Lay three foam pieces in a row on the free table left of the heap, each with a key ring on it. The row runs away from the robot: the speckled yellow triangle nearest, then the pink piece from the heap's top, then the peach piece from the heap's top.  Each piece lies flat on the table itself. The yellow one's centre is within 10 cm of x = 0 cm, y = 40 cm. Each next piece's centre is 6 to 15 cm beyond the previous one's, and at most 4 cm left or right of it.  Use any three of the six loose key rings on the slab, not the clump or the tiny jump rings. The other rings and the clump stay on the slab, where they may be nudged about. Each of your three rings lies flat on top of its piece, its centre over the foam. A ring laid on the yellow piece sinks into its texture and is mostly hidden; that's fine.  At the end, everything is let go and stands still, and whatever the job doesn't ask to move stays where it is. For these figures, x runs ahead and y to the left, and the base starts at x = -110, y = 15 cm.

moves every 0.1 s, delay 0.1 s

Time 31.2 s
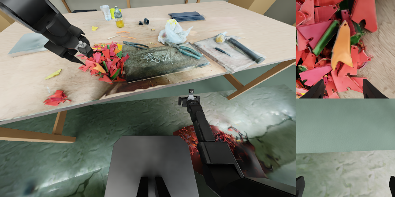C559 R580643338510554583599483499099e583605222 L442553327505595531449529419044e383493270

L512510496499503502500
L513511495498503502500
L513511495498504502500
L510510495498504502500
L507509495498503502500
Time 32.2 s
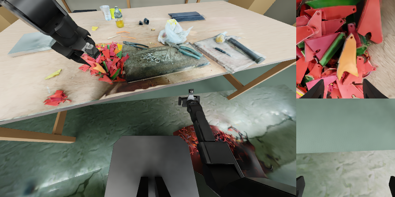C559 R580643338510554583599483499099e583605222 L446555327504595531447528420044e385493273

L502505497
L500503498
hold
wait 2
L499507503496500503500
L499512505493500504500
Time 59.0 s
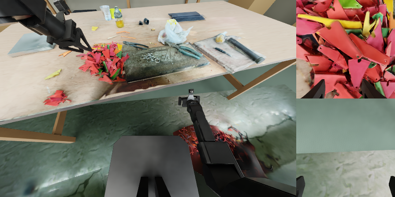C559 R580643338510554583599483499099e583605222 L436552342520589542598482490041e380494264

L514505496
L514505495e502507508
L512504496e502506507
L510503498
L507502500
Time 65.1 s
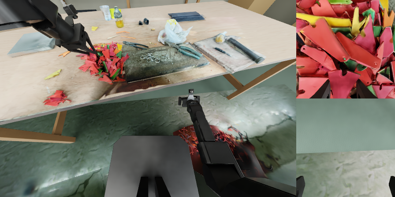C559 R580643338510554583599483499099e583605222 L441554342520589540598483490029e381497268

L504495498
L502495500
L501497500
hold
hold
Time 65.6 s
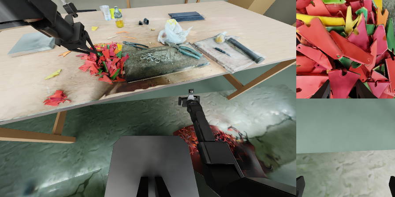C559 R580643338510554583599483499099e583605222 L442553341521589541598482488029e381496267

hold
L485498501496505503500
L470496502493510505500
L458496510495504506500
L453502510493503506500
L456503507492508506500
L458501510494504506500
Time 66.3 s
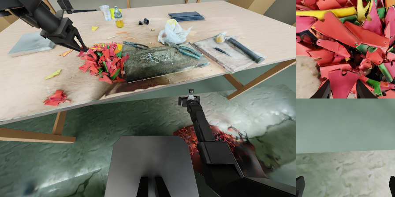C559 R580643338510554583599483499099e583605222 L431550340522595525593487466029e379495263

L455503509494502506500
L456506507494506507500
L453508508494506507500
L452510507494504507500
L452513507494504508500
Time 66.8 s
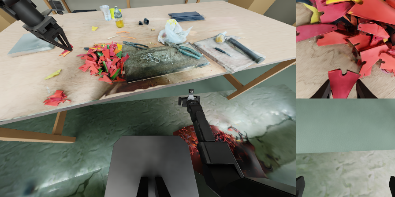C559 R580643338510554583599483499099e583605222 L413550343514598514588494453029e379495262

L453516506494505508500
L466515505495502506500
L470521504494502506500
L471524504493508508500e511497519
L467526504493506508500e512497521
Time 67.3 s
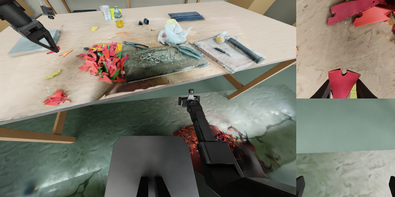C559 R580643338510554583599483499099e583605222 L397555344507600507581499442029e380495264

L474530504495501506500
L484532505499498503500
L494531501497499502500
L497526497495500502500
L498515500498500502500
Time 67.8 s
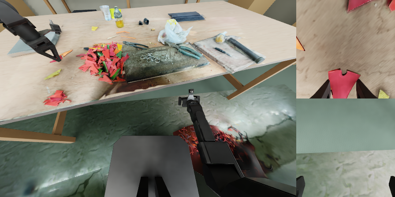C559 R580643338510554583599483499099e583605222 L390565345504600504581500441029e382496269

L498512501
L499512499497500502514
L499511499497500502514
L499510499497500502510
L499509500497500502500
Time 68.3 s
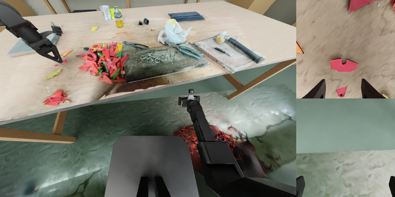C559 R580643338510554583599483499099e583605222 L390566345504600505581500441041e382497269

L499509500498500502500
L499507500
L498498499
L500491499
L500474501
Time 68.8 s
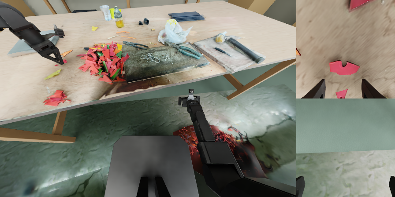C559 R580643338510554583599483499099e583605222 L390568345501600502581500441041e382497270

L501459503
L501465506503500499500
L501483505
L502495503
L502495502
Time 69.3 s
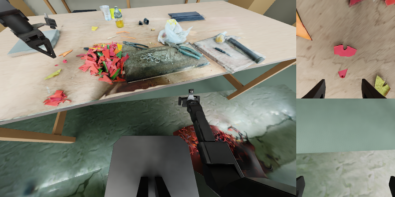C559 R580643338510554583599483499099e583605222 L389559344501600501581500442041e382494269

L502495502
L502496502
L502497502
L502497502
L501498501
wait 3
L514493502500504500500
L528487502500507500500
L539482504501509500500
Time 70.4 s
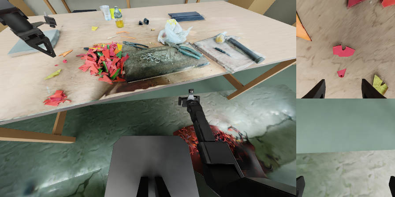C559 R580643338510554583599483499099e583605222 L391557345501600501580500441041e383493269

L532488502501508500500
L529491500500507501500
L530492499499507501500
L540488500500510500500
L531491501500508500500e511486508
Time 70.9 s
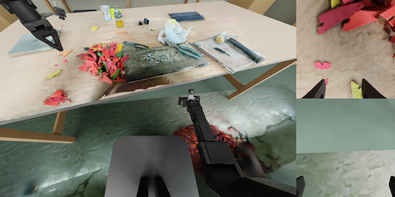C559 R580643338510554583599483499099e583605222 L408550346501600502572501431041e386489272

L529494500500507500500e511487508
L528497499499507502500
L538500497498509501500
L529500498498507501500
L529500498499507501500
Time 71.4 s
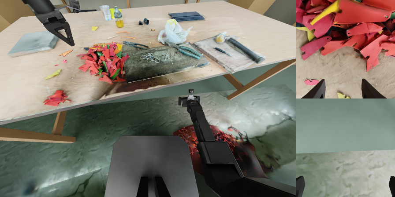C559 R580643338510554583599483499099e583605222 L423546347502600502563500423041e391485277

L530501499500507501500
L540501499499509501500
L531501499499507501500
L530502499500507500500
L531504499500507500500e517492512
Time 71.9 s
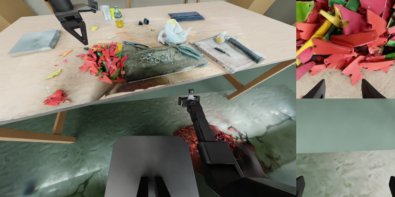C559 R580643338510554583599483499099e583605222 L437546348501600502556501417041e398482282

L539504499499509501500e522491516
L529503498498507503500
L526504498499506501500
L528504499499506500500
L537506499499508501500
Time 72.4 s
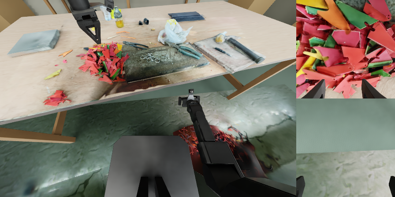C559 R580643338510554583599483499099e583605222 L451545349501600502547501412041e406479288

L531505498499507501500
L528507498498507501500
L530509498498507500500
L538510500498508500500
L528507500499505500500e523497512
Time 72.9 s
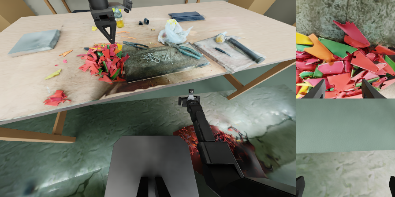C559 R580643338510554583599483499099e583605222 L466545349500600502536502407041e414478293

L525510502499503500500e523498511
L524514503499502502500
L530514503499503502500
L523514501499503501500
L516517501
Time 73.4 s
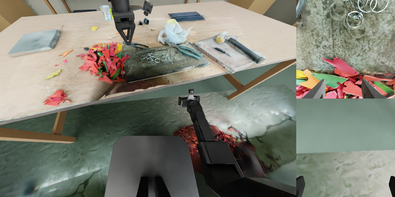C559 R580643338510554583599483499099e583605222 L484548349500600502527502404041e427477299

L512517502
L513517502
L512516500
L508514501
L505511502
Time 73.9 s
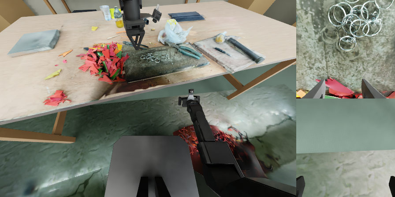C559 R580643338510554583599483499099e583605222 L490552349500600501527501404041e433478302

L504511502
L504511502
L504512501
L505512501
L503510501
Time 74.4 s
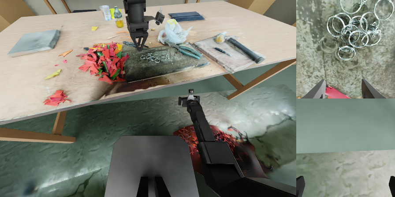C559 R580643338510554583599483499099e583605222 L493554350500600501528501404041e435479303

L500508501
L498507502
L498507501
L498507501
L498507501
L498506501
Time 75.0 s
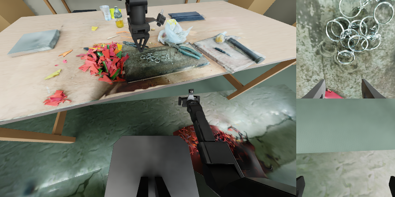C559 R580643338510554583599483499099e583605222 L494555350500600501528501404041e436480304

L498503501
L499502500
hold
L503508499
L506514499
L507515497
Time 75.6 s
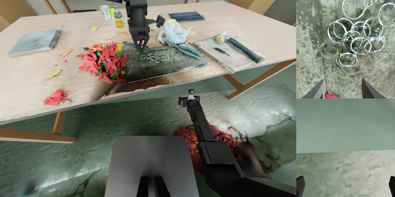C559 R580643338510554583599483499099e583605222 L494556350501600502529501404041e436481304

L505513497
L500511499
L499511498
L498511498
L499511498
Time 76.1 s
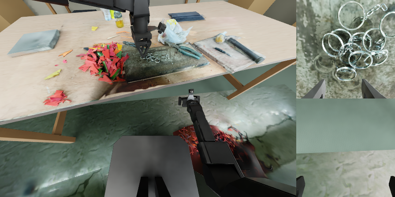C559 R580643338510554583599483499099e583605222 L496562350501600501528501404041e437484306

L499511498
L499511497
L500508497e498508503
L500504497e498507502
L501503497
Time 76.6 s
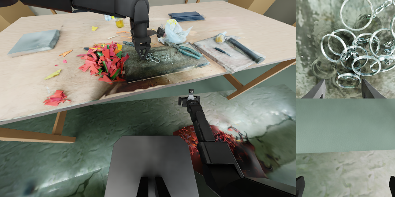C559 R580643338510554583599483499099e583605222 L495565351499600502529502404041e437486307

L500501498
L500501498
L500501497
L500501498
L500501498
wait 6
L499501500499500500495
L499501500499500500495
L499501501500499500492
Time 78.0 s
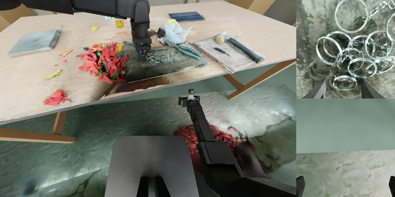C559 R580643338510554583599483499099e583605222 L496565350500600501527500404036e437487307

L499501502500499500492
L498501501500500501492
L499500502500500500492
L500500501500499500492
L500500501500499500492
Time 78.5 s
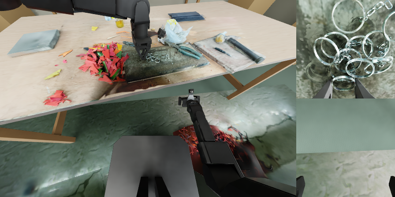C559 R580643338510554583599483499099e583605222 L496565350500600500528500404025e437487307

L500500501500500500495
L500500501500500500495
L498495501500500500506
L497490501
L497475502
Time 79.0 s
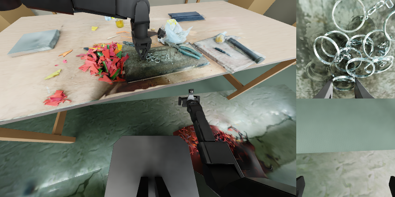C559 R580643338510554583599483499099e583605222 L495565349500600499527499404024e437486307

L498460503
L501463507504499499500
L502476508505499499500
L500492503
L500495501
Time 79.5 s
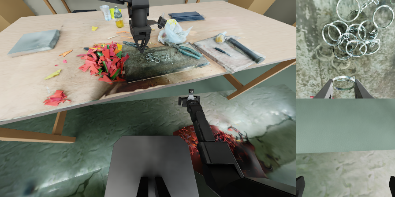C559 R580643338510554583599483499099e583605222 L495556349499600500528500404024e436482305

L500495501
L500495501
L500497501
L500497501
L500497501
L500497500
L500498500
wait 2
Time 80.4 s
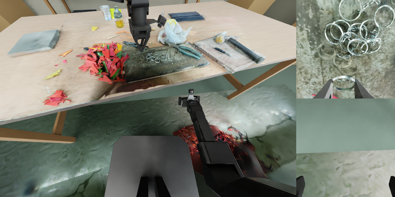C559 R580643338510554583599483499099e583605222 L494555350499600500529501404024e434481304

hold
L487495496
L473491493
L463487490
L463489489
L466492487
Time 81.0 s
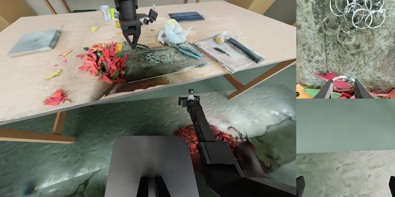C559 R580643338510554583599483499099e583605222 L483550348501600501530501405024e425479299

L466493487499501501500
L463496488
L463497488
L462499488499499501500e475496480
L463500488
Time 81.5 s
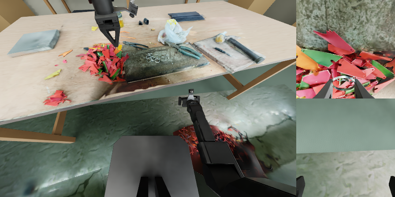C559 R580643338510554583599483499099e583605222 L465546343501600501530500405024e411478291

L462502488
L463504487
L462504487
L463503488
L463503489500499501500
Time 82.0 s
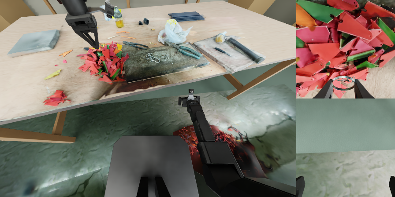C559 R580643338510554583599483499099e583605222 L447545338501600501530500405024e399479281

L477504492
L477503491
L472503489
L462503488
L474504493
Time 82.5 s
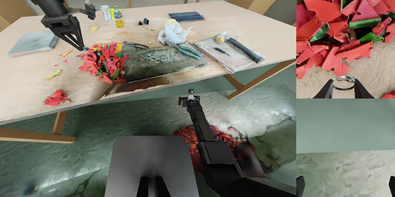C559 R580643338510554583599483499099e583605222 L433545334501600501530501405024e391481273

L476504494
L471504493499499501500
L460505492500497501500
L457510492500496501500
L462513492
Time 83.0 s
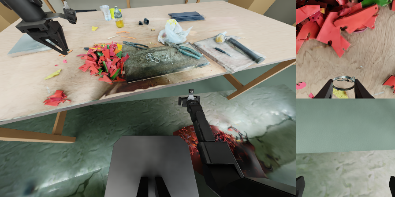C559 R580643338510554583599483499099e583605222 L419547330501600501531501405024e384485265

L463516492
L464521492
L465526491498498500500
L470529491497498500500
L479521494497498500500
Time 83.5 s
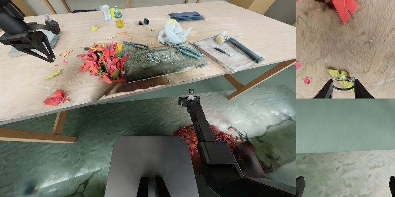C559 R580643338510554583599483499099e583605222 L403554326500600502531502405024e378490258

L485518496
L487518497e496513498
L487520495e495514498
L488517496
L491512498
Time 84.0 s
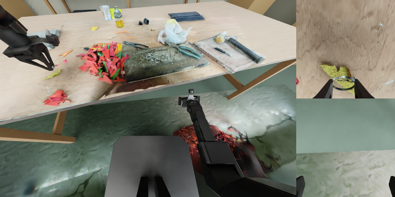C559 R580643338510554583599483499099e583605222 L398561324500600500532501405024e376494257

L493511499
L493511498
L493511497
L493511497
L494510498
